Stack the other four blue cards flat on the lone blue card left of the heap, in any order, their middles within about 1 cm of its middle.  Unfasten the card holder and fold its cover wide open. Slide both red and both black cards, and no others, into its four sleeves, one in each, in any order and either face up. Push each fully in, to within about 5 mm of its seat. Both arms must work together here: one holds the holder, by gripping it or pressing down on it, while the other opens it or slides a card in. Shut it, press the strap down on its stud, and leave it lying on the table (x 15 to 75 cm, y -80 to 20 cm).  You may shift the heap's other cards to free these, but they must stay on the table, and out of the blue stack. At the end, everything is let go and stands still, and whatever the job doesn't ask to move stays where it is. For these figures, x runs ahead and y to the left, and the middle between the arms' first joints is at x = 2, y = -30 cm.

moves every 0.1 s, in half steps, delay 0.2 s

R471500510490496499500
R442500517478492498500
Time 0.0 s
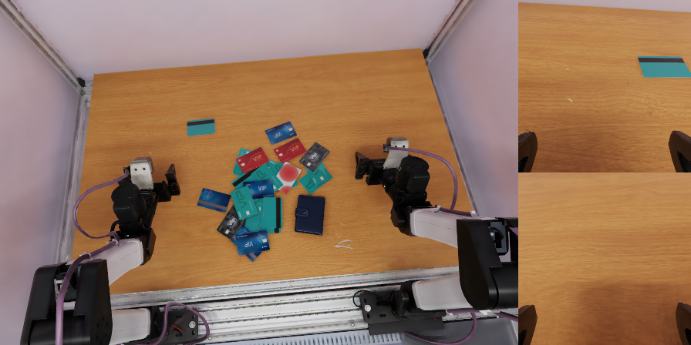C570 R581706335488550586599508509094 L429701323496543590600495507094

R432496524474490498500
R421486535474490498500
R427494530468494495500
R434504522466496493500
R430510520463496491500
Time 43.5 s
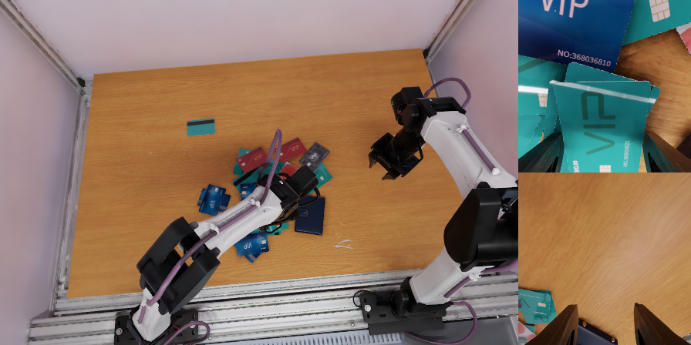C570 R579697317488599488564499423038 L510716292499600505595499530057

hold
hold
hold
hold
hold
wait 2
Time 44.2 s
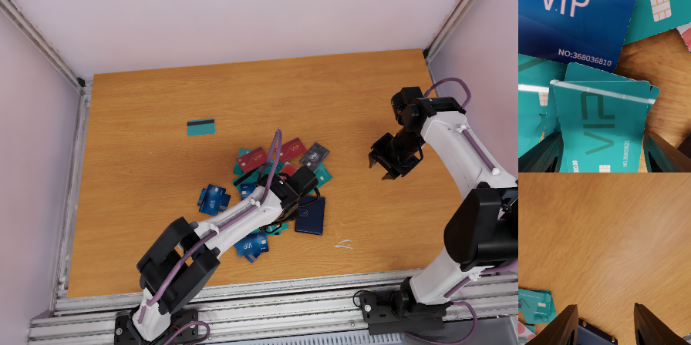C570 R579697317488599488564499423038 L510716291499600505595500530057

L504498502
L504498504
L504498504
L504498504
L504498502
L504498502
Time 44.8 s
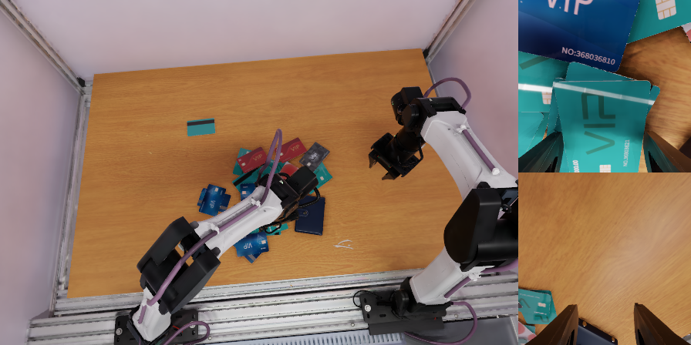C570 R579697317488599488564499423038 L510716291498600505595500530057

L504498502
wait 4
L500498500
L500494500
L500486500
L500478500
L498468498
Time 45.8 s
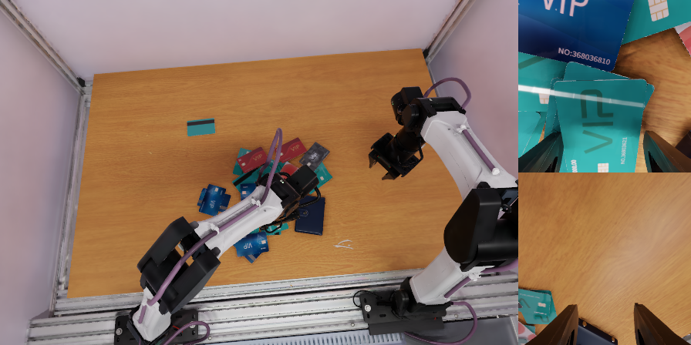C570 R579697317488599488564499423038 L510715292499600505595500530057

L496460496
L496452496
L496442496
L494444499502514498500
L490446501502530498500
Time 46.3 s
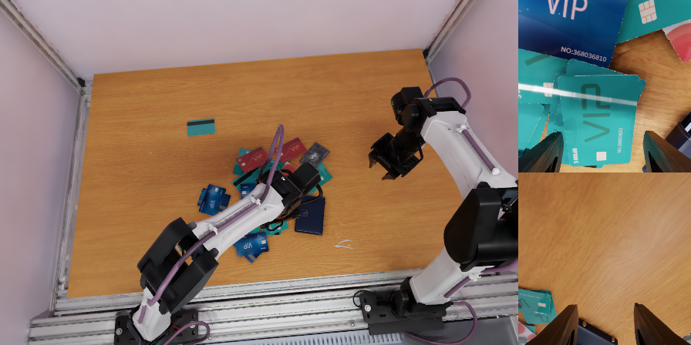C570 R579697317488599488564499423038 L511711292498600504595501530057

L485454507500546498504
L487456515502554496500
L486460525503558494505
L484464525502560496500
L486466525502562496500
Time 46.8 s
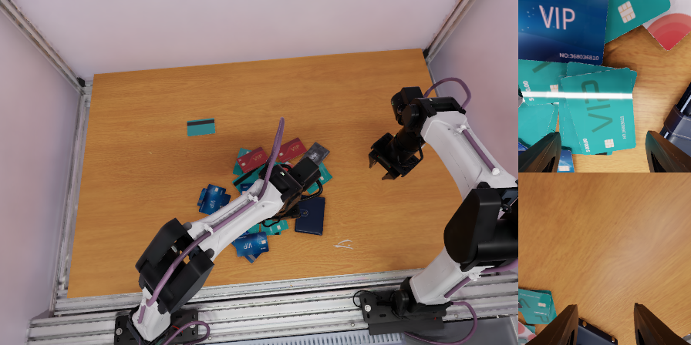C570 R579697317488599488564499423038 L509708293498600503600502510061

L488468523502564496500
L488474523502564496500
L486478523502564498500
L486480523500562498500
L486482523500564498500
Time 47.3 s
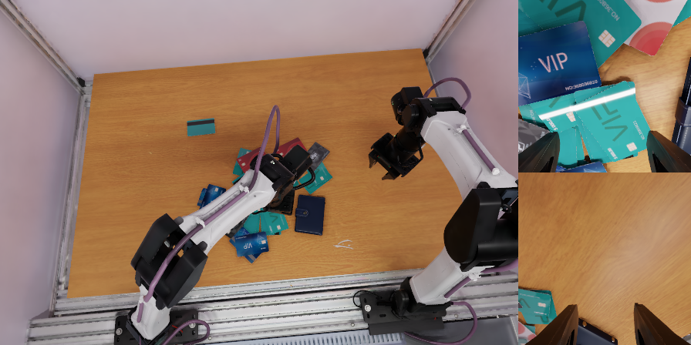C570 R579697317488599488564499423038 L507706298500600503597500476062

L486488523500564500505
L484496521498564502505
L484500519498564502505
L484502519498564502500
L484502519498564502500
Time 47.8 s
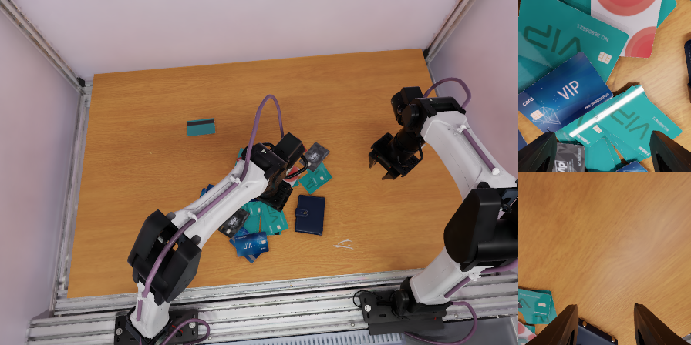C570 R579697317488599488564499423038 L504704303502600504585501448067

L486500521498562502500
L488502521498562502500
L486502519498562502500
L486504519498564502500
L486506519498564502500
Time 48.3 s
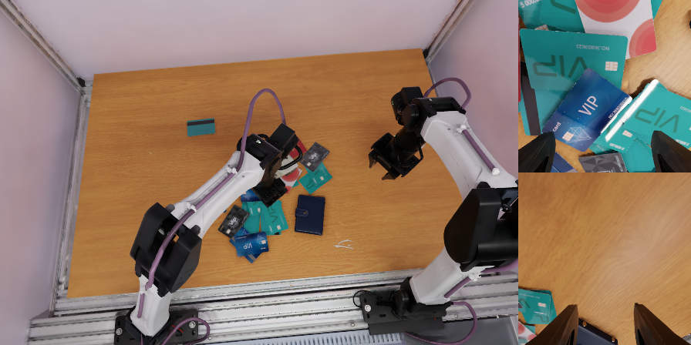C570 R579697317488599488564499423038 L502704309501600503560502420068

L491504511498548502500
L491508507498544502500
L494510505496542502500
L493508507498540500500
L493512507498540500500
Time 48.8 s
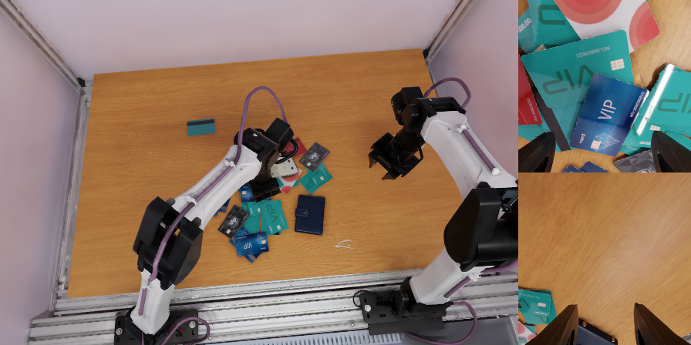C570 R579697317488599488564499423038 L500706312500600502535502406068

L494514501498542500500
L498518500498542500500
L500516498498532500500
L498516496498520500500
L498512496498512500500
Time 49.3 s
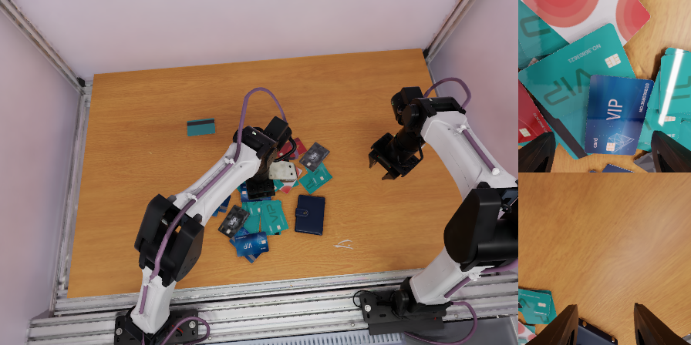C570 R579697317488599488564499423038 L499707313500600501516501401068

L498508496498506500500
L498510496
L498510496
L498508496
L498508496
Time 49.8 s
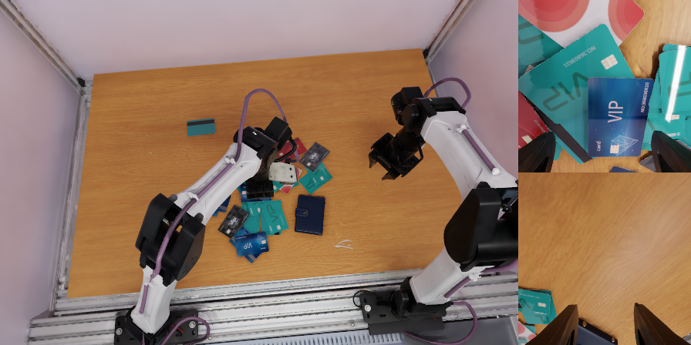C570 R579697317488599488564499423038 L499708313500600501510501401068

L498506496
L498504496
hold
hold
hold
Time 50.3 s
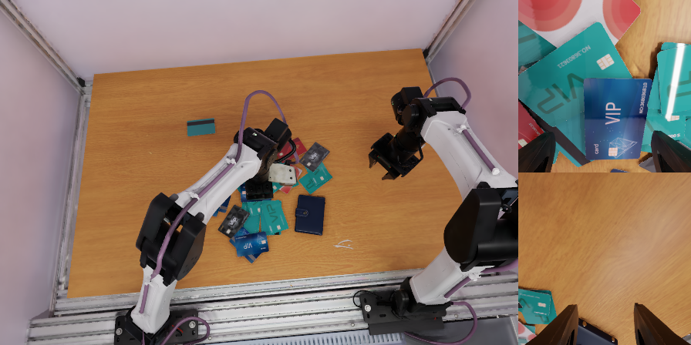C570 R579697317488599488564499423038 L499709312499600500509500400068

hold
L491500489506504501500
L482504478512510501500
L484498479512510501500
L496470500516508497500
L512462525521504492500
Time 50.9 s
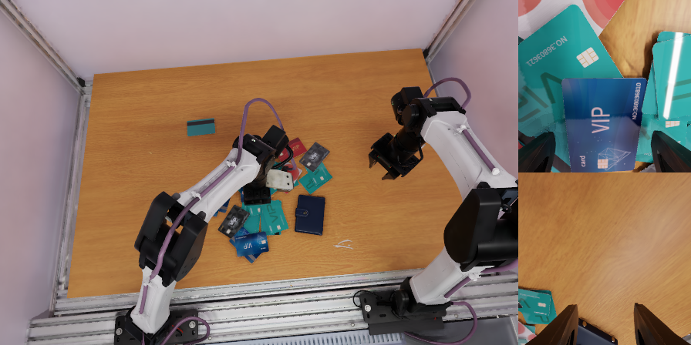C570 R579697317488599488564499423038 L496714308497600497508497400068

L512476523519504494500
L509490517514502495500
L505494512512502497500
L505492512512502499500
L505492512512502499500
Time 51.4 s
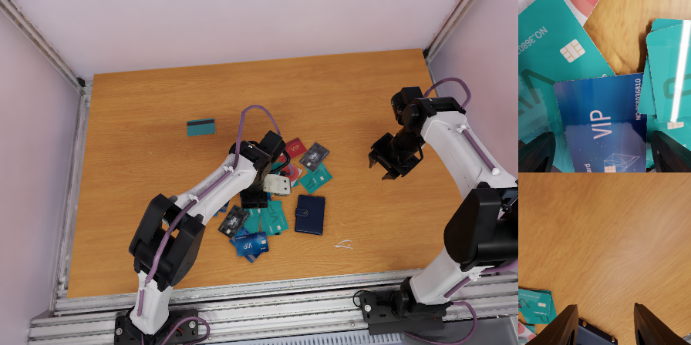C570 R579697317488599488564499423038 L496716308499600500506500400068

L505494512510502499500
L505498512510502499500
L503502510510502499500
L503506508510502499500
L501510508510502499500
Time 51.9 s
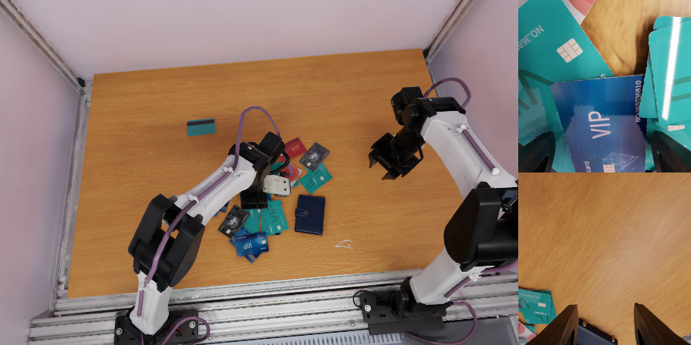C570 R579697317488599488564499423038 L496716308500600501506501400068

L501510508508502501500
L501510508508502501500
L501510508506502503500
L501510508506502503500
L501510508506502503500
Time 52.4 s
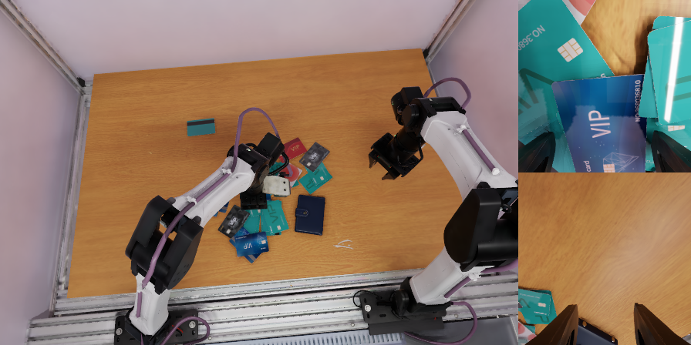C570 R579697317488599488564499423038 L496716308501600502506502400068

L501510508506502503500
L501510508506502503500
L501510508506502503500
L501510508506502503500
L501510508506500503500
L501510508506500503500
L501510508506502503500
L501510508506502503500
L501510508506502503495
L501510508506500503495
L501510508506500503494
L501510510508500503494
L501510510508500503494
L501510510508500503494
L501510510508500503494
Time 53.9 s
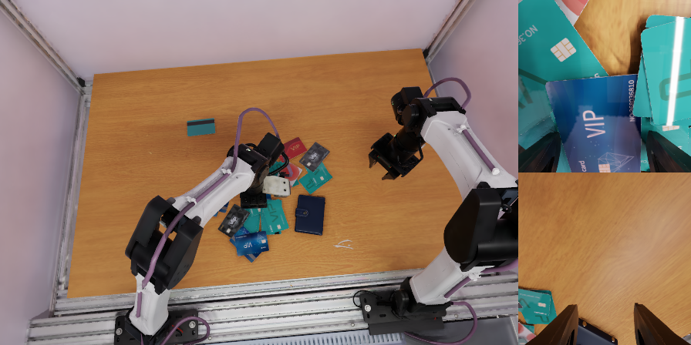C570 R579697317488599488564499423038 L496716308501600502505502400059

L501510510508500503494
L501510512508500503494
L501508512508500503494
L501510512508500503495
L501510510506500503494
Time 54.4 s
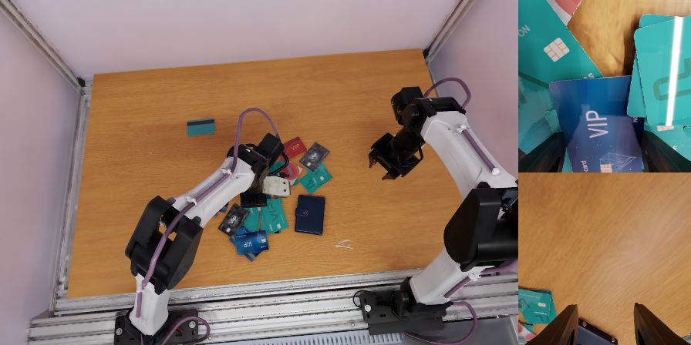C570 R579697317488599488564499423038 L496716308501600502505502400050

L499510510506500503495
L501510510506500503494
L499510508506500503495
L499510508506500504495
L499510508506500504500
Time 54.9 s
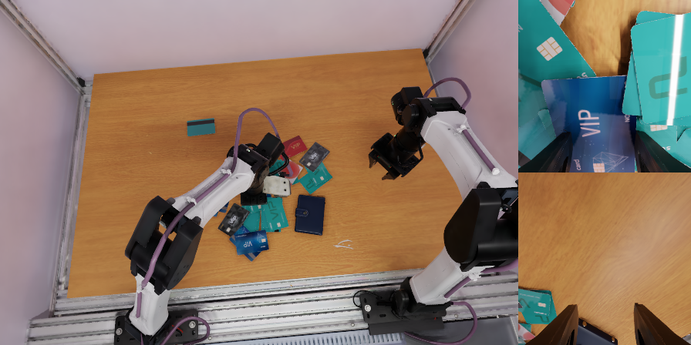C570 R579697317488599488564499423038 L496716308502600503505503400042

L497510506504500504500
L498508504
L498508502
L498496500
L498482500
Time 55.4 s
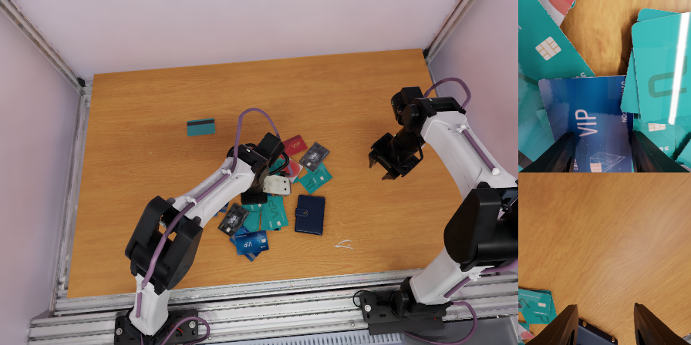C570 R579697317488599488564499423038 L496716309501600505505505400040

L498464500
L498446498
L500430500
L502420498
L502430496
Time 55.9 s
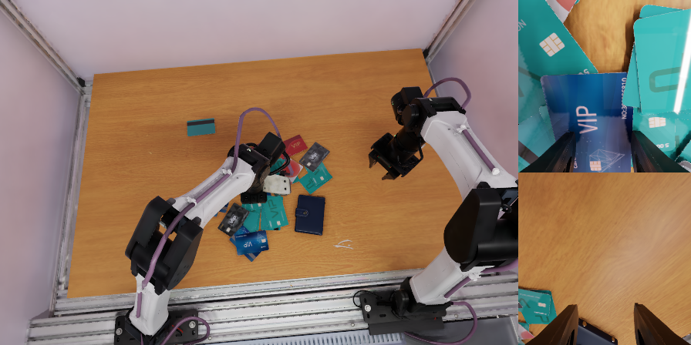C570 R579697317488599488564499423038 L496714310499600506505506400040

L503442492
L501452490
L504452494
L506452497503500494500
L506452499503500494500
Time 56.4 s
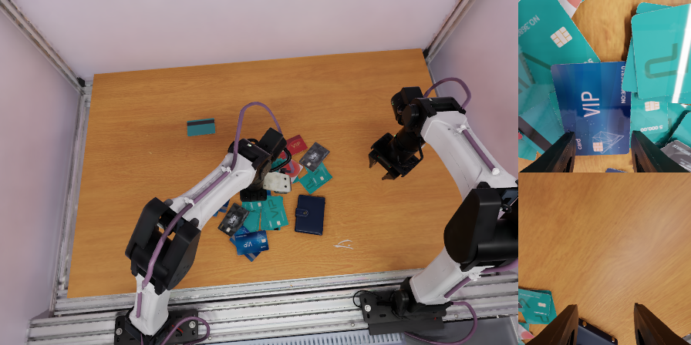C570 R579697317488599488564499423038 L495711309497600504505504400040

L508454499503500492500
L508460499504500494500
L506470499503500494500
L504488498
L504502498
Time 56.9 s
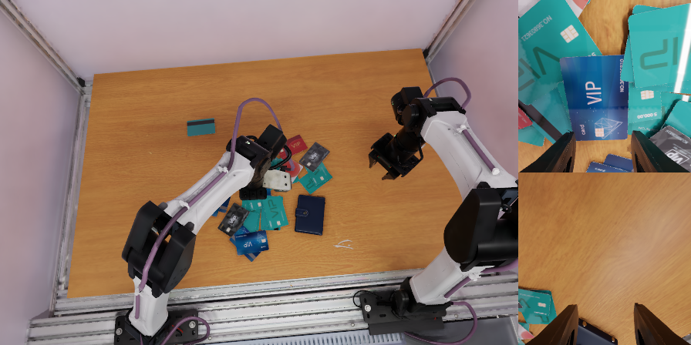C570 R579697317488599488564499423038 L496705310499600506505506400040

L502510496
L502510498
L502510500
L500510500
L500510500
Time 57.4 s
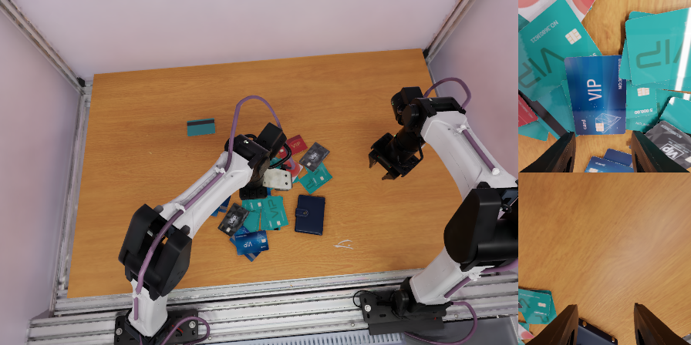C570 R579697317488599488564499423038 L496704309500600506505506400040

L500508500
L498508500
L498508500
L498508498
L498508498500500502530
L498508498500500502530
L498508498498500502519
L498508498
L498508498
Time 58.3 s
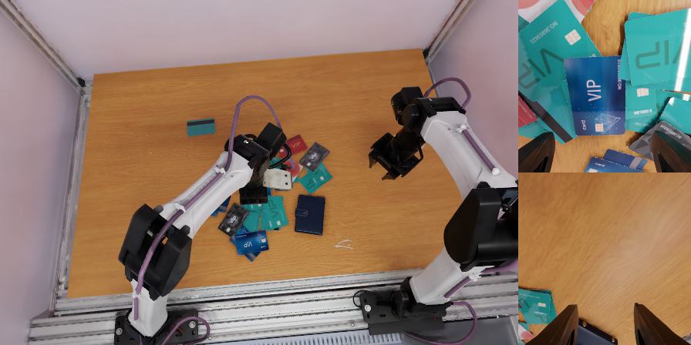C570 R579697317488599488564499423038 L496704309500600506505506400069

L498504498
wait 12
L503516508502496500500
L505532514502494500500
L506544519502492500500
L507540517500492500500
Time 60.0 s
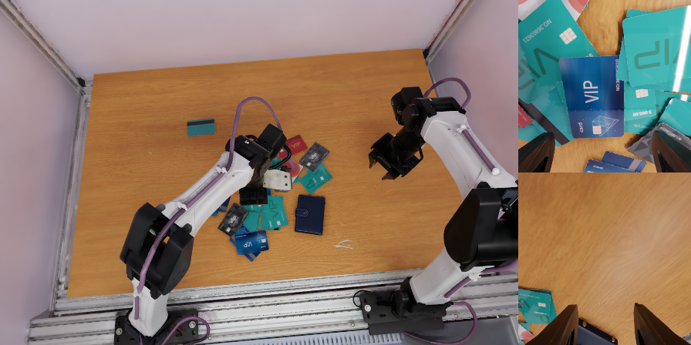C570 R579697317488599488564499423038 L496706309500600505505505400069

L503528514500494500500
L501512512
L501510510
L501516510
L499522510
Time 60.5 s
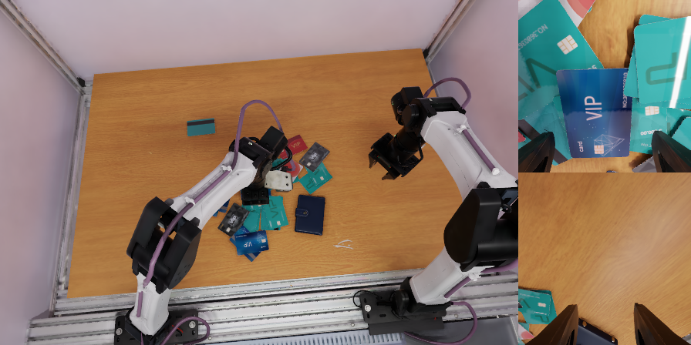C570 R579697317488599488564499423038 L497711310499600504507504400069

L499528508
L499524508
L499522508
L499520508
L497520506
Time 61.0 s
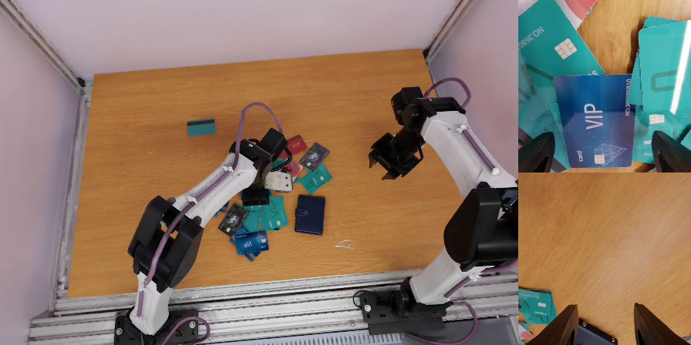C570 R579697317488599488564499423038 L497714310499600504507505400069

L498522504
L496522504
L496522504
L497518506
L497514506
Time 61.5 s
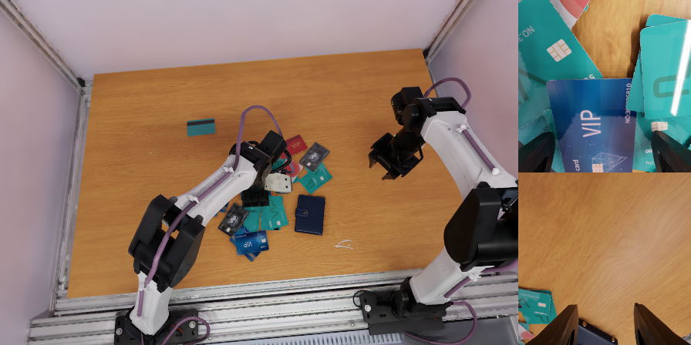C570 R579697317488599488564499423038 L497716310499600505507505400069

L497512506
L497512506
L497512506
L497512506
L497512506
L497512506
L499512506
L499512506
L499512506
L499512506
L499512506
L499512506502496500495
L497512506502496500495
L497512506502498500494
L499510508502498500494
L499510508502498500494
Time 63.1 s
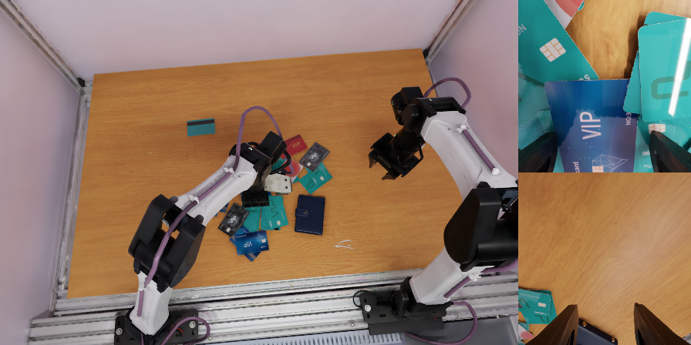C570 R579697317488599488564499423038 L497716310500600504508504400065

L499510510504498500494
L499510510504498500494
L497510512504500500494
L497510512504500500494
L497510512504500500494
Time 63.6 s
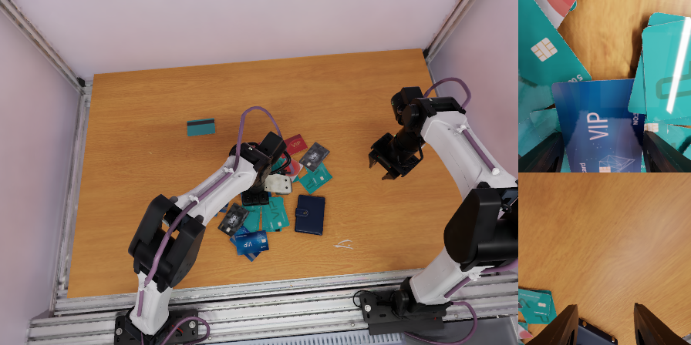C570 R579697317488599488564499423038 L497716309500600503509503400055

L499510510504500500495
L499510510504500500495
L499496510504500500507
L497482512
L497464510
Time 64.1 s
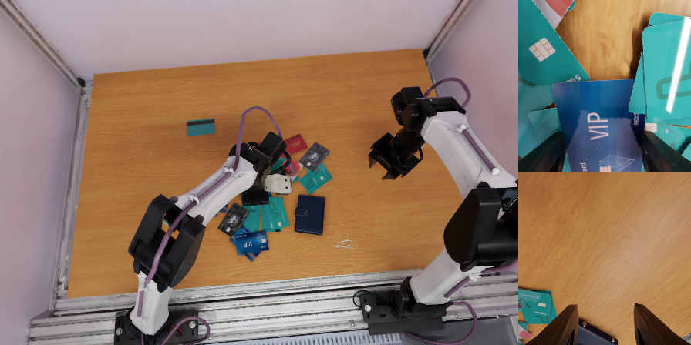C570 R579697317488599488564499423038 L497716309500600503509503400054

L497448510
L499432510
L499418512
L499426510
L496440506
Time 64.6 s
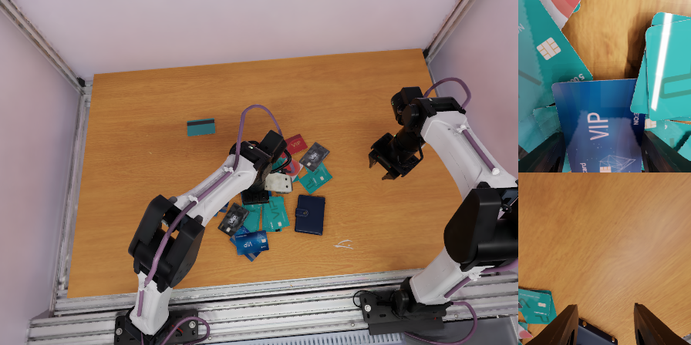C570 R579697317488599488564499423038 L497713310500600504509504400054

L494450503
L496452506
L497452508506500499500
L499452508506500499500
L501456508508500497500
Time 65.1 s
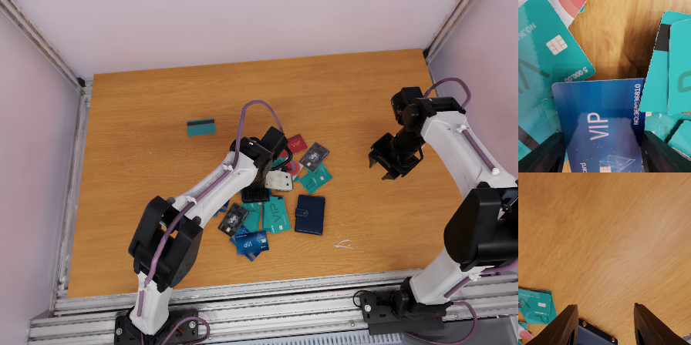C570 R579697317488599488564499423038 L497711310499600502509502400054

L501464506506500497500
L500480502
hold
L500510500
L500512500
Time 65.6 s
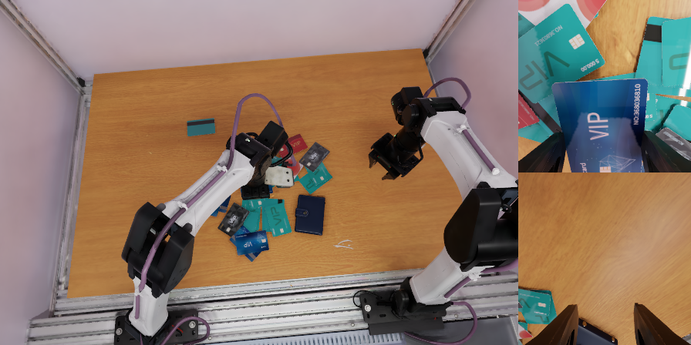C570 R579697317488599488564499423038 L497704311501600506509506401054

L500512500
L500512500
L500510500
L500510500
L500510500
L500510498
L500510498
L498510498
L498508498
L498504498
hold
